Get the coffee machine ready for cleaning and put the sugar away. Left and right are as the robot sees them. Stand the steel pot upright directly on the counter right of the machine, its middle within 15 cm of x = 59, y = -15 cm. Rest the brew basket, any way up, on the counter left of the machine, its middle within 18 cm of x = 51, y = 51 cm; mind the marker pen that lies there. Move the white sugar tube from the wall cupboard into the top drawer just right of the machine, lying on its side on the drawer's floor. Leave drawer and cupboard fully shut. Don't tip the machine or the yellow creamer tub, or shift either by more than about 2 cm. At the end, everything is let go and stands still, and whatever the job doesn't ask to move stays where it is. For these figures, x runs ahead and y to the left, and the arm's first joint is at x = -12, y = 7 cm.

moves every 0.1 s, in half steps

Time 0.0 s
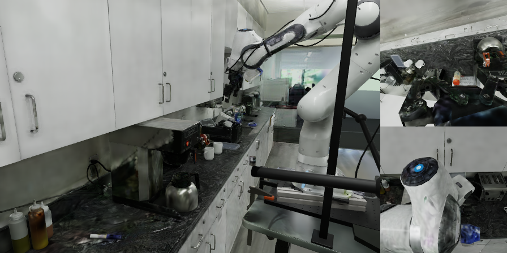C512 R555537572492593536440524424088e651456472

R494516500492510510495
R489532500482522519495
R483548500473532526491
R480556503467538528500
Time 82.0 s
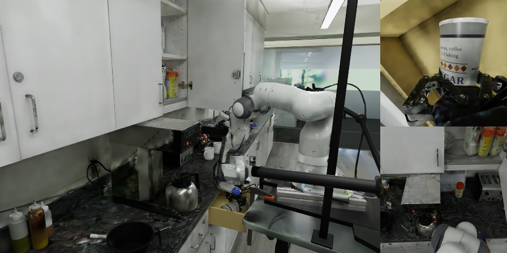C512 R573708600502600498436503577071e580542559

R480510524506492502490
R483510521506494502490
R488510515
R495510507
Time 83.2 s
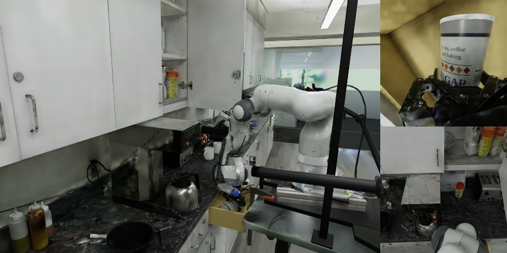C512 R571710603501600501434500575088e580545559

R498494499
R496488500
R496488499
R499490497
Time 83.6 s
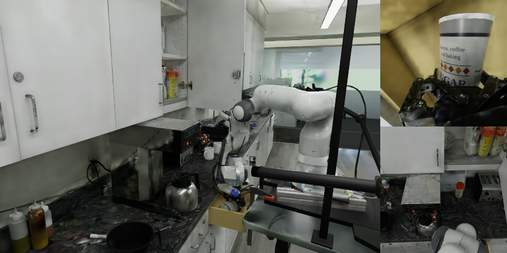C512 R571711603501600501434500575088e580545559

R500490496
R500490496
R500490496
R502448494
R503404493
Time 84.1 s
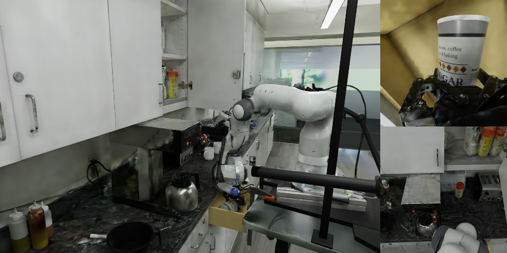C512 R570708604500600501434499575088e580542559

R509368493
R514342493497502501500
R549346491494510504491
R580358488491518507491
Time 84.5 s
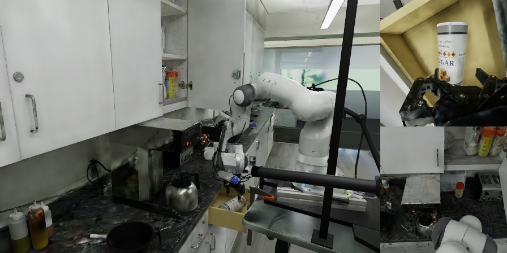C512 R572690605499600501436499577082e582525561

R603396489487522510482
R611430490485526511490
R607456491484526513492
R597474493484526513488
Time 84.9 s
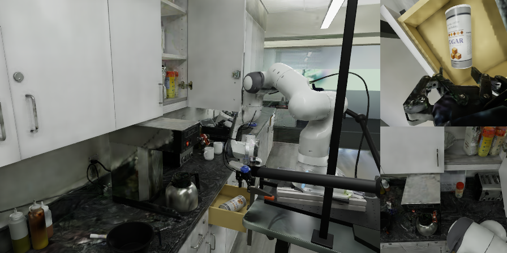C512 R589679606495600495447501585068e597512566

R588484494486526514488
R582490498486526514489
R582494500485526516482
R584498501486526518483
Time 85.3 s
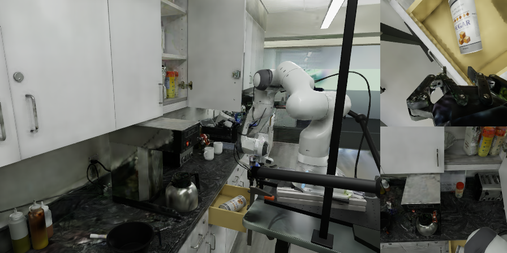C512 R604677606488599489459505591049e611510570

R583498503486528518486
R580508504487528523479
R578516505488530525484
R565538509492528525472
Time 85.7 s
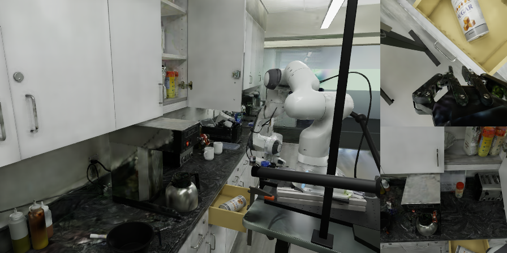C512 R618677604477596484471509595024e626510572

R554562511497526525481
R527592513499518519483
R506616513499510513492
R474622522502506507491
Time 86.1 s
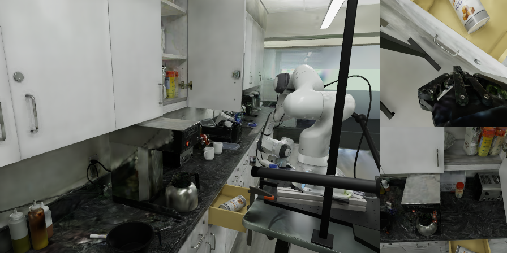C512 R625685604468593485479508597003e637517573

R451620530
R440592537
R443566540502504501500
R450542538502506501500
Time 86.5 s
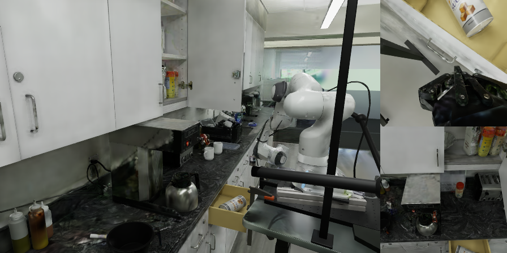C512 R617695606466593485478508597000e636528574

R456530536500508500500
R460524531499510502500
R461524528499510504500
R452524528498510506500
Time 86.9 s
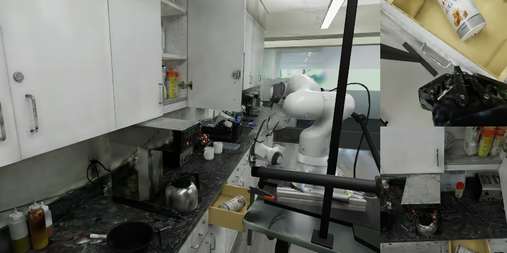C512 R612695609465592486480507598000e633529575

R441524535499512508500
R418524545499516513500
R400524553499518514500
R394522555500520515500
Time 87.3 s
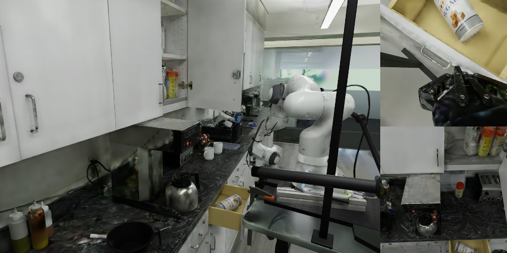C512 R605695612460591486484508598000e632531575

R387522558500520517500
R384522560502522518500
R386522560501522520500
R386520560501522520500
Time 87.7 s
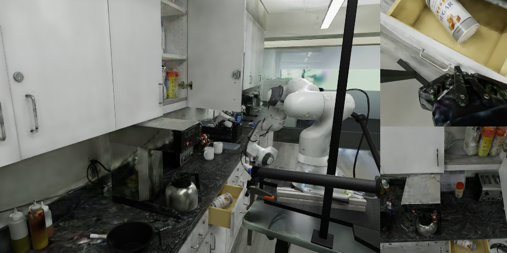C512 R591695618452587490491506599000e630535575

R386520560501524520500
R388522561501524520500
R386522560503524520500
R388522559503524520500
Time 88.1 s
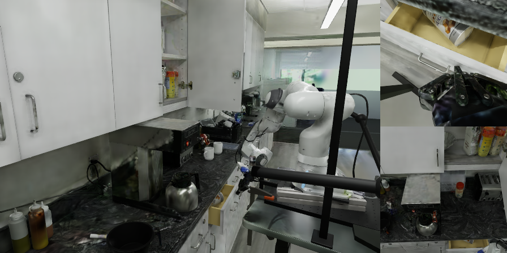C512 R577695625444583495498505600000e628540574

R394522555503522519500
R418524545503520514500
R428524540502516512500
R439526534502514507500
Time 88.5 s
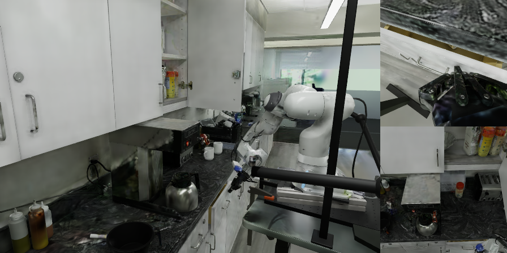C512 R566694630438579500504504600000e626545574

R448528529502514507500
R456528524500512504500
R461528523500512504500e458542488
R464528520501512503500
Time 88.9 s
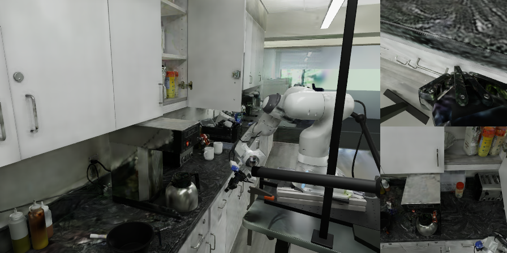C512 R561694633436577502507503600000e624547573

R466528517501510503500
R468528515501506503500
R471526514501506503500
R471526514501506503500
